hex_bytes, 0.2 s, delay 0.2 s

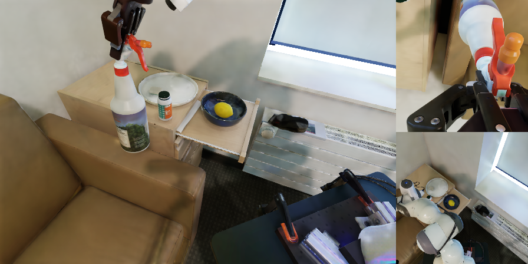R -158 175 413, -40 92 3, -17 -4 -98, 21. Camera 484, 5 70 71, 100 -7 0

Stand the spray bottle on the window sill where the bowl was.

8AA70D6D486B8058B6FFE
